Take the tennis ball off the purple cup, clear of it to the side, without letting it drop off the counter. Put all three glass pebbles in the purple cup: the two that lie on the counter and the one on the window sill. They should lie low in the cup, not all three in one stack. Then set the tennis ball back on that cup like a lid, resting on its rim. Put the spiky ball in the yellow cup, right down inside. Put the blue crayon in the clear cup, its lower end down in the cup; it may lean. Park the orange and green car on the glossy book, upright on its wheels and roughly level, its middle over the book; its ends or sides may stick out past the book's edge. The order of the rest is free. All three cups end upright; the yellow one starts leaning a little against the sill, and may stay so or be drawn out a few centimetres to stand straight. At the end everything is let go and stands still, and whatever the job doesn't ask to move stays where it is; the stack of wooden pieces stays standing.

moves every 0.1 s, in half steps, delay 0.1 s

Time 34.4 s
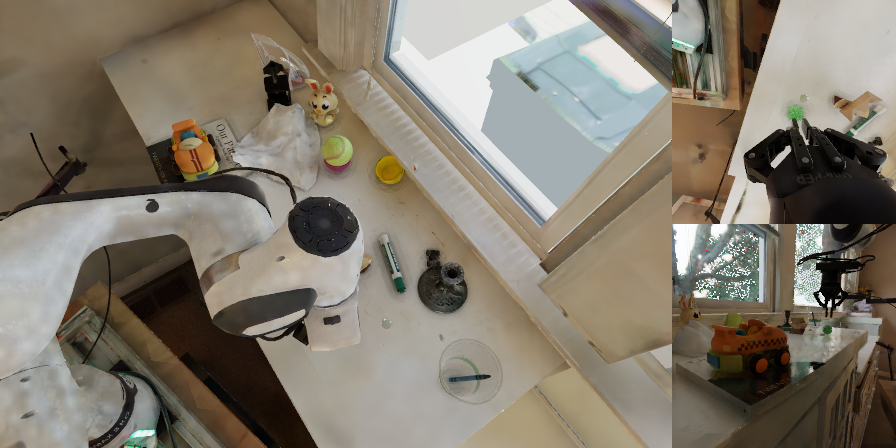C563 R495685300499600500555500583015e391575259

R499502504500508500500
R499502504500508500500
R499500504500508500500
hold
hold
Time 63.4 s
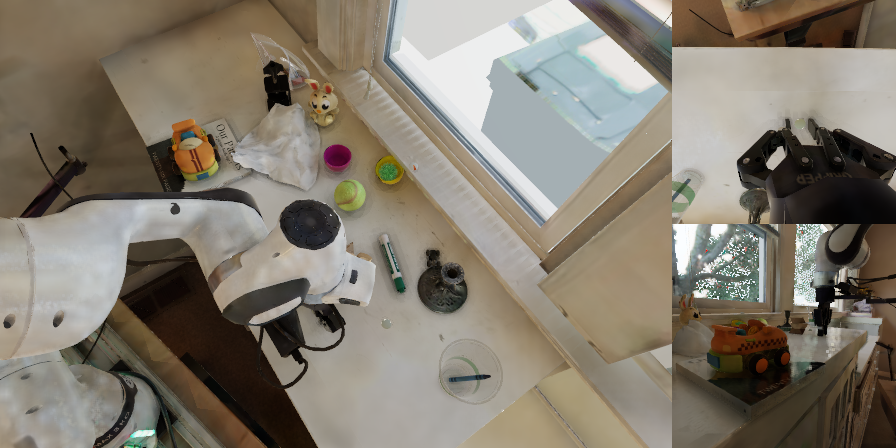C563 R491702309501600499444501583035e400575264

R496498502502498501466
R495498504500498503476
R495498504500498503481
R495496504500498503481
R495474504500498503481
R495452504
R495424506
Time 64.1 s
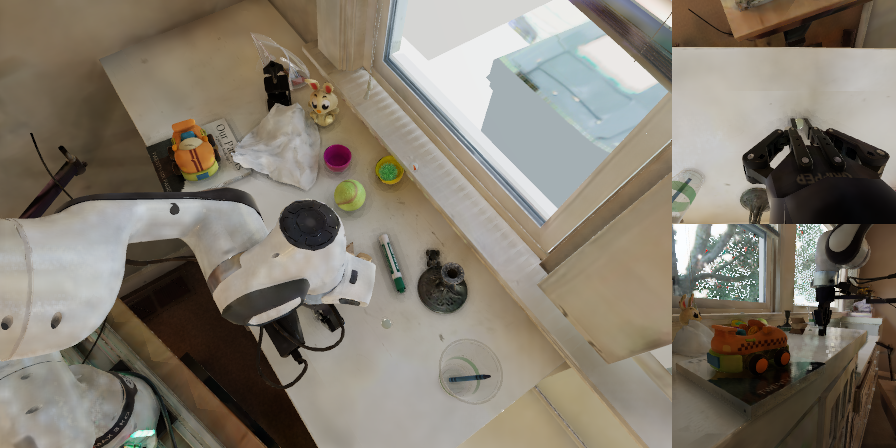C563 R491701309501600500444501583019e399575263

R496400509
R499390522
R498388533
R500402552
R501416567
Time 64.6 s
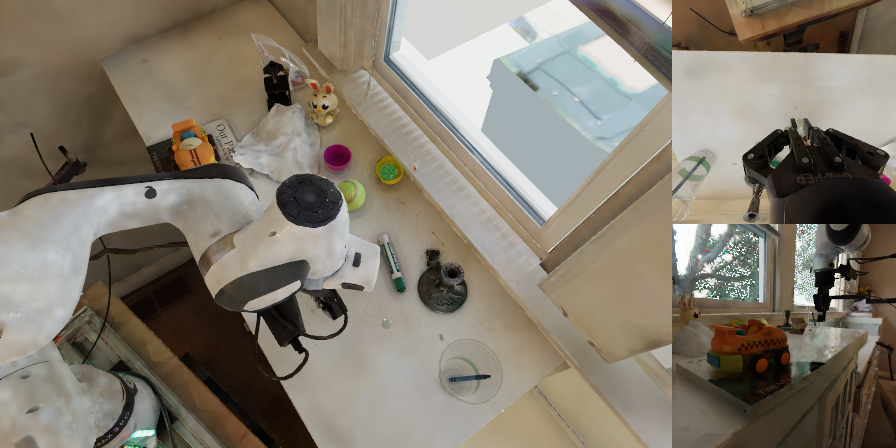C563 R492685312501600501443500582019e394575259

R505434582
R506450591495504504490
R510466596495504504490
R515480599494504505490
R516488601494504505490
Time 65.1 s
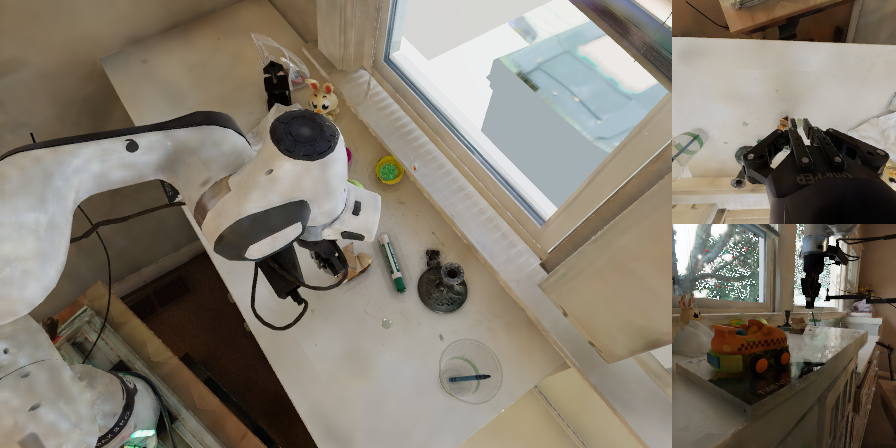C563 R493676328503600503442499582019e396575262

R518492602493502507490
R518494604493502507490
R517492606494502505490
R517492606494504505490
R514492607494504505490
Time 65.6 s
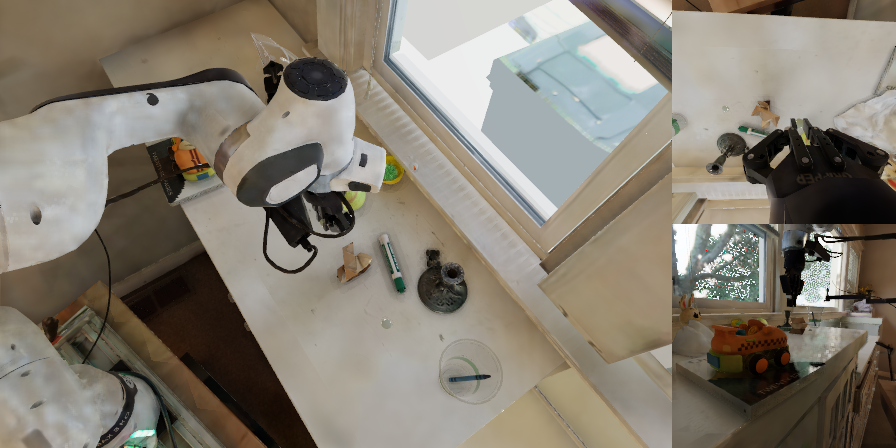C563 R495675345503600502442500582019e404575271

R514494607494504505490
R514494607495504506490
R514496607495504506490
R514496607495502506490
R515498609493502507490
